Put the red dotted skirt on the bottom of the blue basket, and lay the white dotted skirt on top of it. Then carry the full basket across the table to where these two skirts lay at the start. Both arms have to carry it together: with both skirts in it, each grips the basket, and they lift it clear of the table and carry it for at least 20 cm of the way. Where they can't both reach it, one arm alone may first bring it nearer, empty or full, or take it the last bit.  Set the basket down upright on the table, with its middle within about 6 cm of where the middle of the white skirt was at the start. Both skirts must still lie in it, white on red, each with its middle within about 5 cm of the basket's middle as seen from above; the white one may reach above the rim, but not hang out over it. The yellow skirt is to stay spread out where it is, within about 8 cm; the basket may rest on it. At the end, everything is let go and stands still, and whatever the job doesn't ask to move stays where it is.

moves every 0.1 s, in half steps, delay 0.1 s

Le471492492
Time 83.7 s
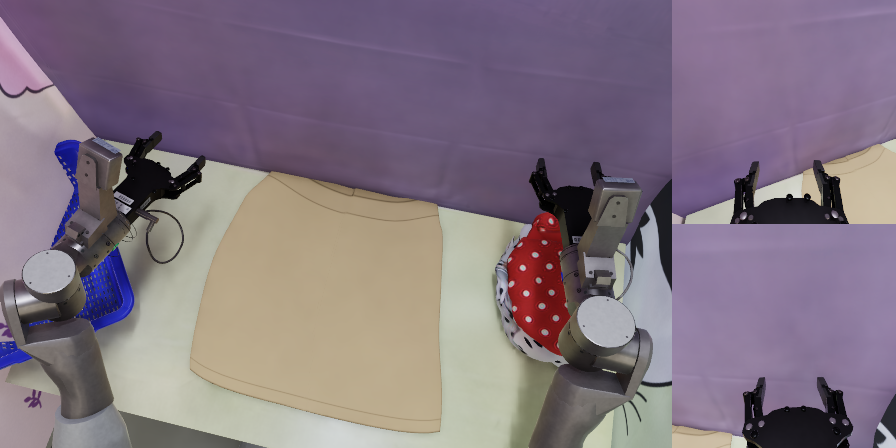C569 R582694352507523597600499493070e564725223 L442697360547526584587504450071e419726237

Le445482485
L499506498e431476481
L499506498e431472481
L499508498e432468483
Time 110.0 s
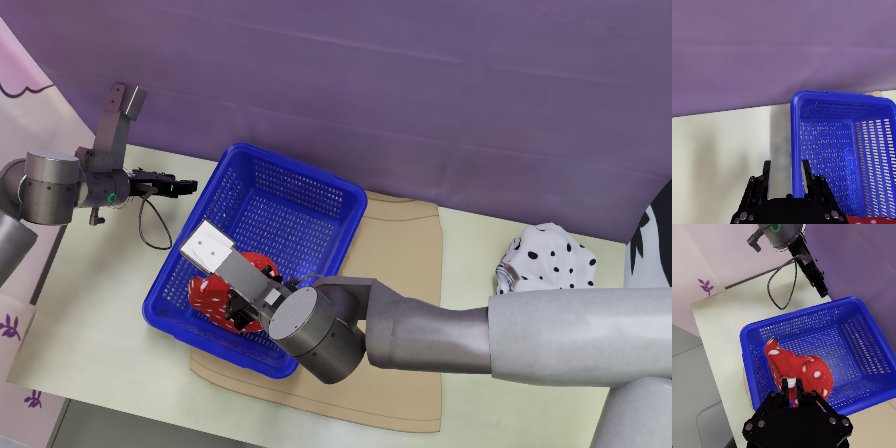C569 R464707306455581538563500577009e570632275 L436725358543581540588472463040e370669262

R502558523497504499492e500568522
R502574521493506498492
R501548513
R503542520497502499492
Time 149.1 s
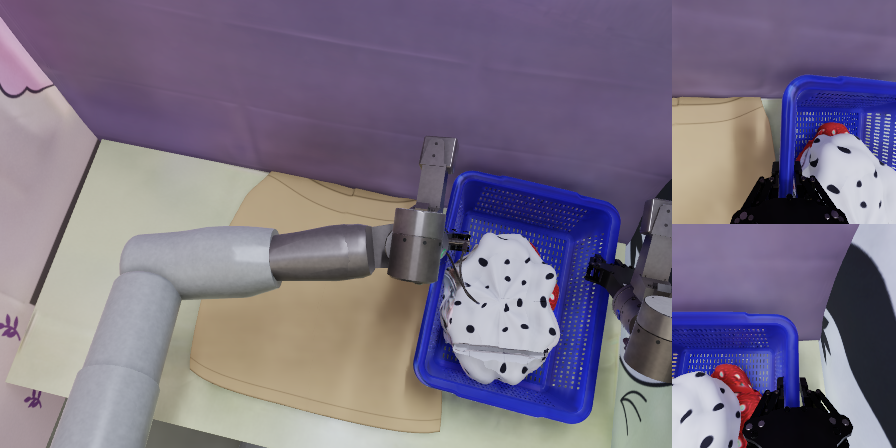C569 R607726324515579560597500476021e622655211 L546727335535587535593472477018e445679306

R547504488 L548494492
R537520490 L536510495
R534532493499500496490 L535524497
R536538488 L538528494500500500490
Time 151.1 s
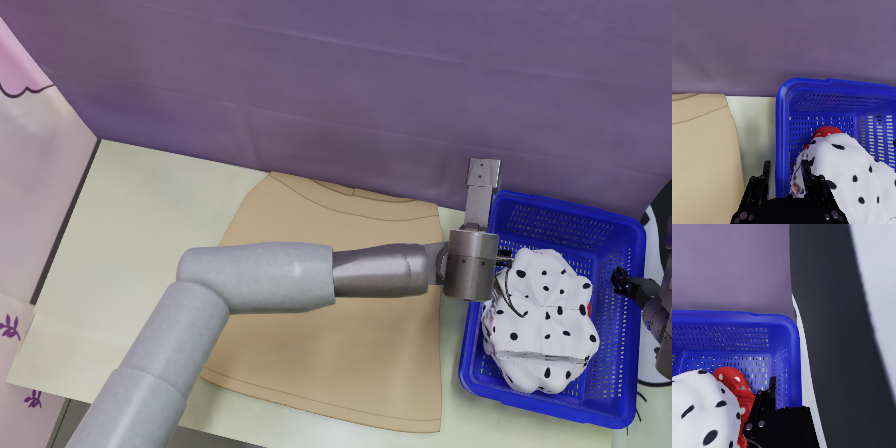C569 R621738322518580558597495477040e622658210 L562738332535587535593471478039e461680302

R504500499 L496504500
hold
hold
hold
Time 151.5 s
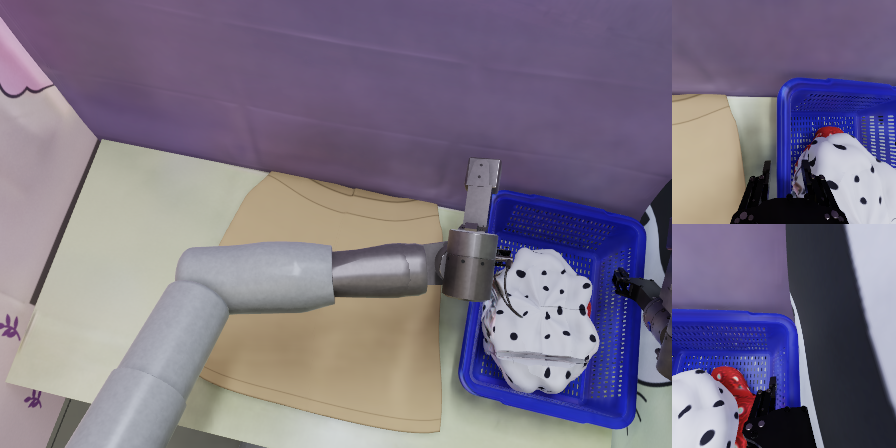C569 R622738322518580558597495477040e622658209 L562738332535587535593472478039e460680302

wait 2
R500474500 L498478501500504500500
R500448500 L494454502499506498500
R478426504 L482430509500510496500
R455418506 L470422511500516494500
R443434507 L465434514500516494500
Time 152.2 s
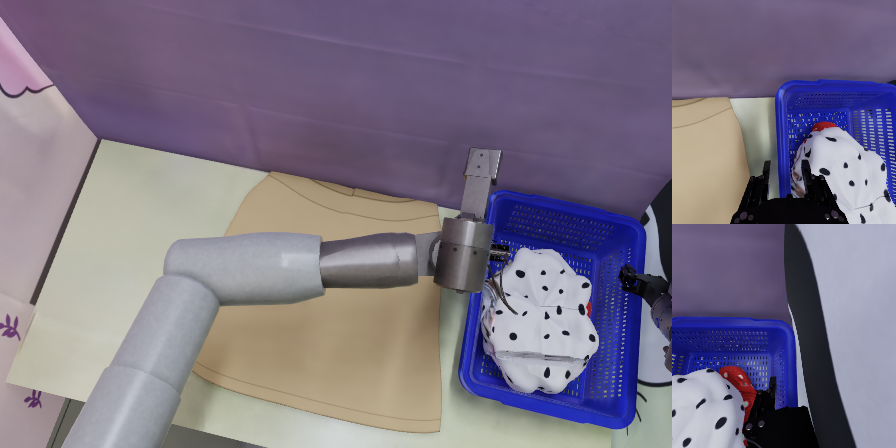C569 R620729321519580557597495476040e622657208 L559730332537587532591471472039e457677304

R447448507 L463448514500512496500
R467476502 L478472509501506497500
R484488504 L494486507
L502496499
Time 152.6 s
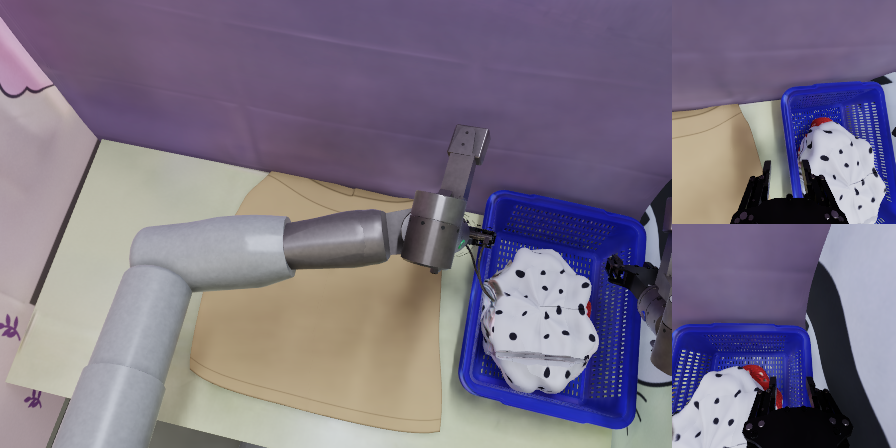C569 R612721322518580558597495477040e622656208 L553722334541586529589469466039e449675307

L502496499
L502496499
hold
hold
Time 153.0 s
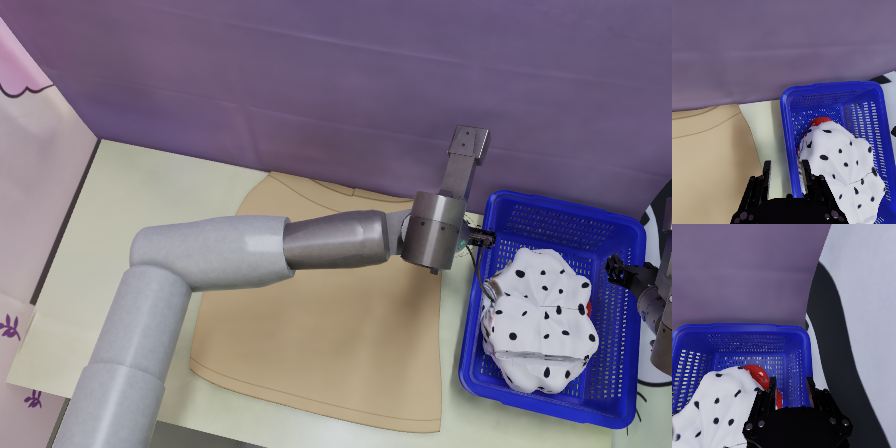C569 R612721322518580558597495477040e622656208 L553721334542586529589469465039e449675307

hold
hold
hold
hold
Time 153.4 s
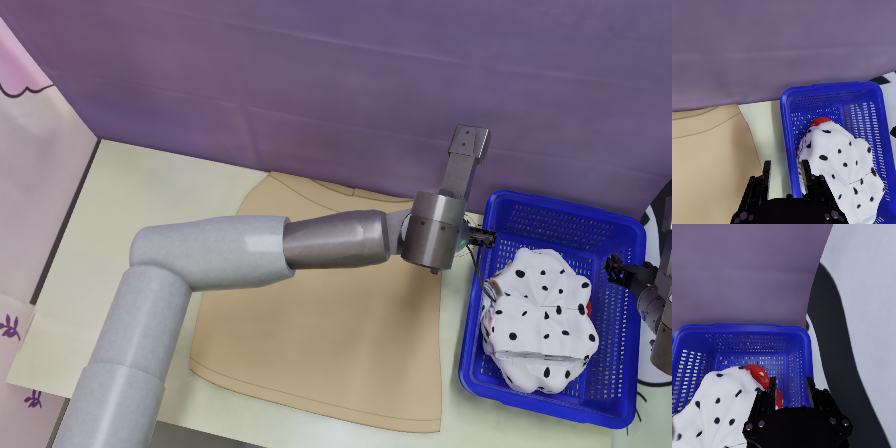C569 R611721322518580558597495477040e622656208 L553721334542586529589469465039e449674307

hold
hold
hold
hold
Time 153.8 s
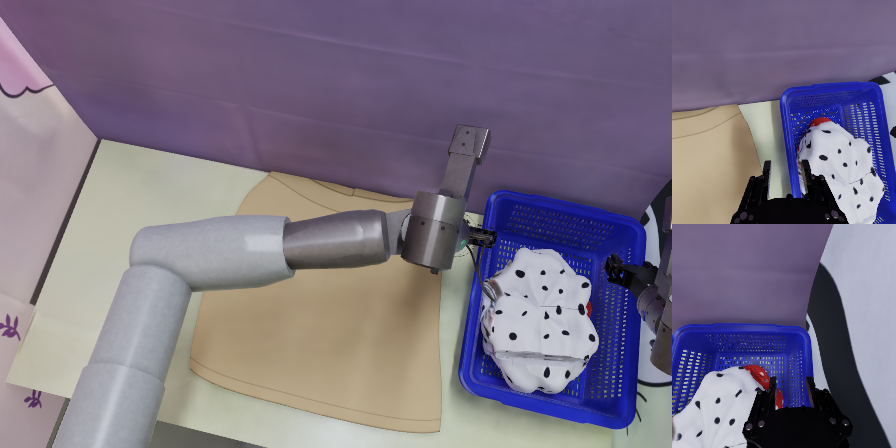C569 R611721322518580558597495477040e622656208 L553721334542586529588469465039e449674307

done
